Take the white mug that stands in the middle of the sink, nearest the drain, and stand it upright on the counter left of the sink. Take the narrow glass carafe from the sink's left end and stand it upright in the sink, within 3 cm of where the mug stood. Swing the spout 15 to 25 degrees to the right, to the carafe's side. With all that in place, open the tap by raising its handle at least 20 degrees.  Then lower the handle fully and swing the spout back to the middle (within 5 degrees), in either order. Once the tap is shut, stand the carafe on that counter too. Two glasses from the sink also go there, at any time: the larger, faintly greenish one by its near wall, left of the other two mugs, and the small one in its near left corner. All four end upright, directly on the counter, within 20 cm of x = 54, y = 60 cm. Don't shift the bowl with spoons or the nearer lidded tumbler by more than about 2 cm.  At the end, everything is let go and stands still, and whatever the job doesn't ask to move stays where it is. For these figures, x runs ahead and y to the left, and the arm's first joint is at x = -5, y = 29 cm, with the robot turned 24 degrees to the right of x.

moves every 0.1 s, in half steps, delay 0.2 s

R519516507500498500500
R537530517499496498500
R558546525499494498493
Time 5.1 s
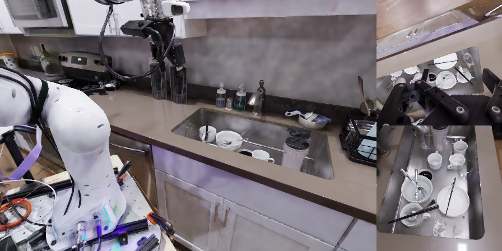C529 R485540412513598516435496576087e389486321

R573558529498492497493
R580562529496490498500
R585562529496490498500
R587562528495490496500
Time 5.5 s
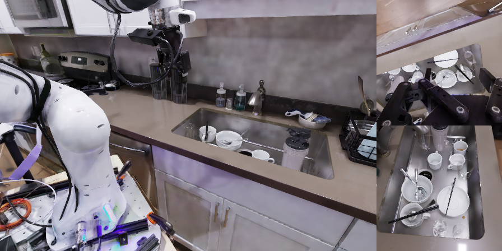C529 R492547416513598516433497574080e394482324

R585558526495490496500
R587558528495490496492
R588556527497490495492
R589552529497490495494
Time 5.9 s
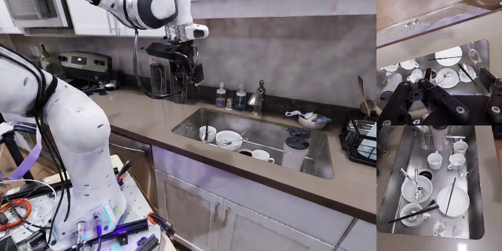C529 R502557421514598516430498572077e403475332

R592552529495490496495
R593554531495490496495
R593554531495490496500
R594556532495490496500
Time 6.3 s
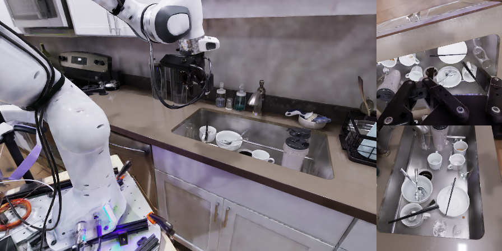C529 R512565425514598516428499569066e414470340

R596556531495490496500
R595554530495490496500
R596556531497490495491
R596558531496490493491
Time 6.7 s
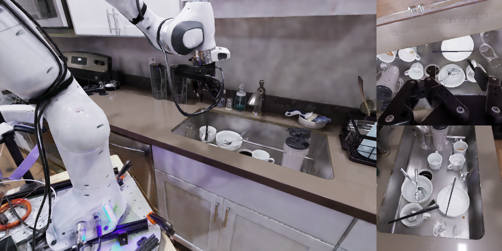C529 R522574430515598516425501566066e426467350

R594556532496488493495
R594558532495488496496
R595558534495488496500
R596556531497490495500
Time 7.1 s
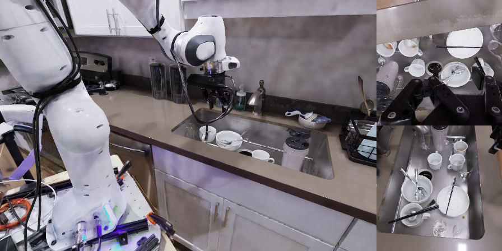C529 R533582434516598515422503563058e438468359

R597558533497490495500
R595560534497490495500
R594558535497490495500
R595558537498490494492
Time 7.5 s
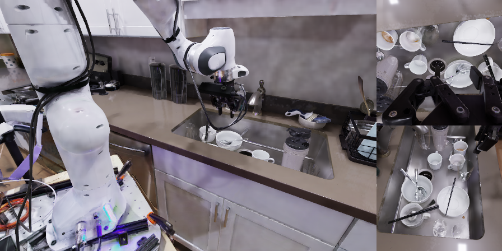C529 R544591438517598514420505560053e450471368

R595558537498490494492
R594558535500490496494
R595558537498490497500
R596560539500490496500
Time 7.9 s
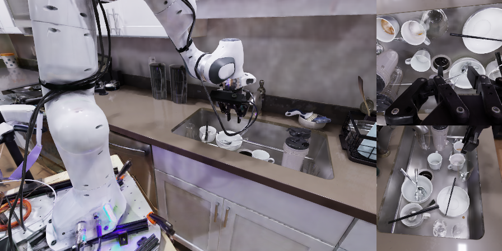C529 R554600443518597513418507557045e460476376

R594558540500490496500
R591562539500490496492
R589566538500490496492
R584568539501492497495
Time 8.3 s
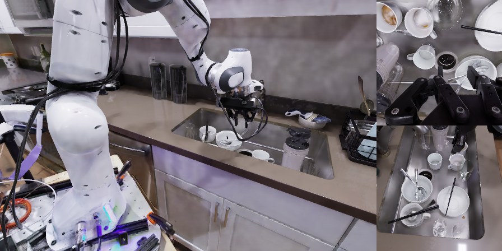C529 R565609447518597512416509553042e470484383

R579576538502492496500
R570582536502494496500
R565584535502494496500
R554582529503496498500
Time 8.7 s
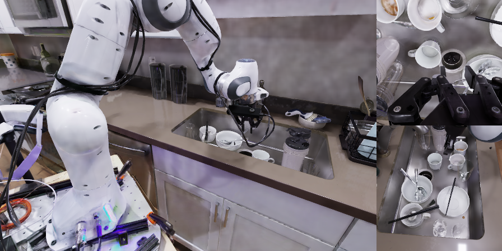C529 R574619451519597512414510551037e479493389

R546574528
R538562523
R533550519
R530538517
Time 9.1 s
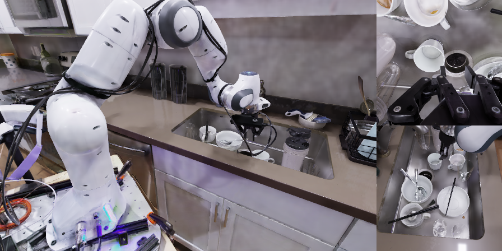C529 R578632453519597512414511550037e485502393

R524522515
R523516514
R520514513
R519514511
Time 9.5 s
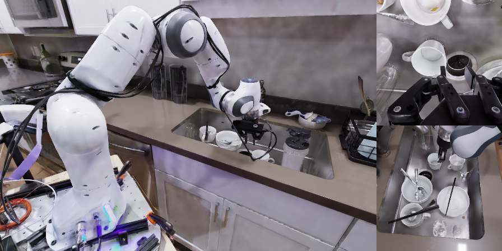C529 R580637454519597512414511550037e488507394

R518516510
R518518510
R518516510
R516510511
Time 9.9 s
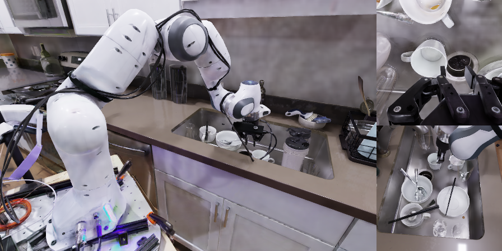C529 R581640455519597512414511550037e489509395

R515504509
R514500508
R513496509
R512496507
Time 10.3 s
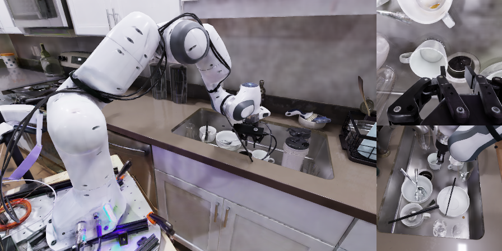C529 R581641455519597512414511550037e490511395

R510498505
R507500503
R504502502
hold
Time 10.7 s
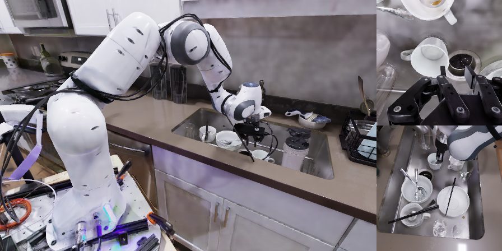C529 R583641456520597513414511549037e490511395

hold
hold
hold
hold
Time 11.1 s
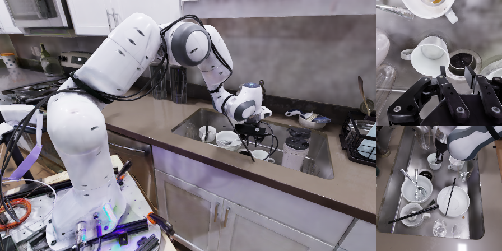C529 R583641456520597514414510549037e491513395

hold
R506518501
R513538501
R518560505
R522570505
R523568507
R521558508
R520546509
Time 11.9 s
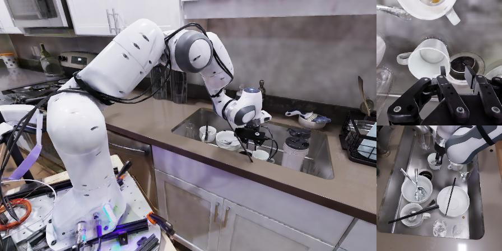C529 R584650456519597514414510549037e493518396

R518536510
R515528509
R513522509
R510520505
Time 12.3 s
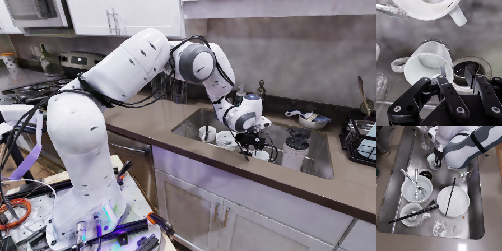C529 R586656457519597514414510549037e495524397

R510518505
R508520505
R508518505
R507512503
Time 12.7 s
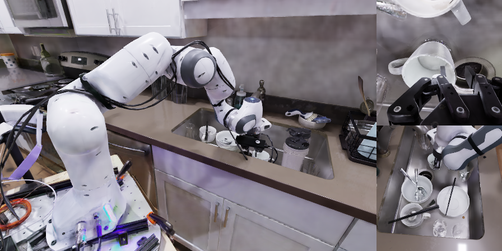C529 R587659458520597514414511549037e496527398

R504508502
R504502502
hold
R503500501499498498462
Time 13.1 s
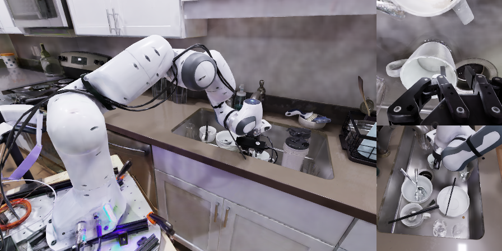C529 R588660458520597514414511549037e496529398

R503500501499498498462
R500502500499500498466
R500502500499500498476
R500502500500500500486
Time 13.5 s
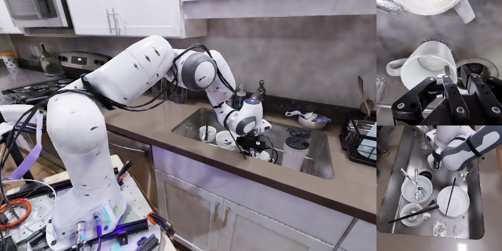C529 R588660458520597514414511549014e496529398

R499500498500500500494
R499502498500500500494
R499502498500500500494
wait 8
R499482498
R499464498
R499430498
R499394498
R491356489
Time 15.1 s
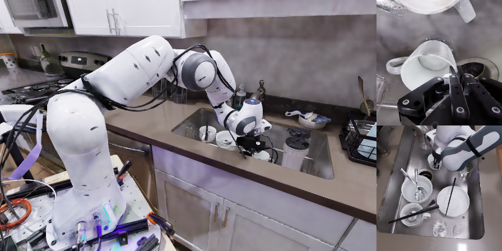C529 R588660459520597514414511549005e496528398

R482328479
R475356476
R457364454496500505494
R439374434496498505494
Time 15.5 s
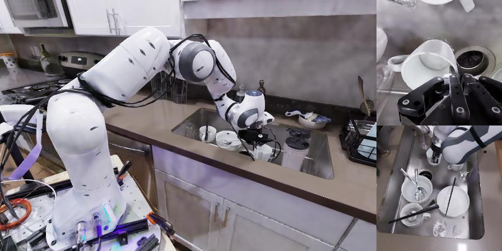C529 R590645459522596515414512550005e494519396

R437390431495498503494
R439398434
R451418453
R465436470
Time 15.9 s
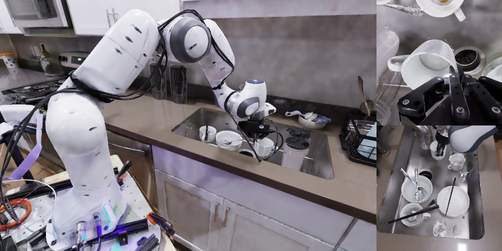C529 R585633452521597514414511550005e490507392

R475452483
R484462489
R490464492
R494462494
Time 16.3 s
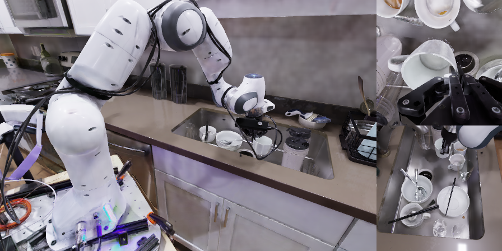C529 R581630449520597513414511549005e487501389

R497464495
R497470495
R497484495
R497498495
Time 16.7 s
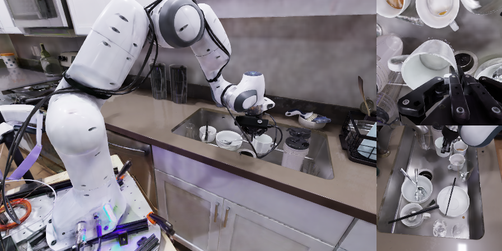C529 R581626449521597514414512549005e485499389

R498506497
R501510497
R502506499
R506504501
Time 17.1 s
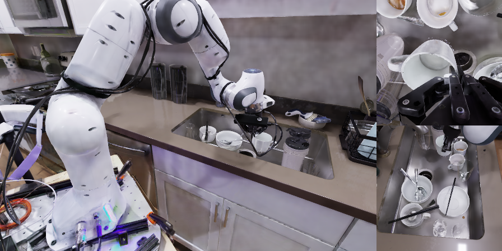C529 R580625448521597514413512549005e484497388

R506504501
R507504503
R507504503
R507504503
R507504503
R485492514
R463482524
R437470535
R417458541
R405450537
